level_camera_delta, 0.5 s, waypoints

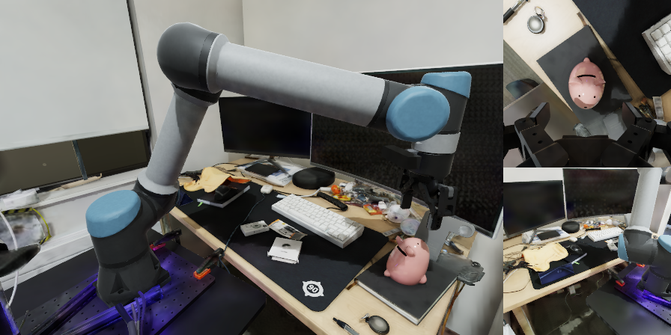R 364 301 486, 0 100 0, -3 0 100, 85. Camera 487, -1 33 94, 100 4 0

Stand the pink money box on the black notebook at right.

done
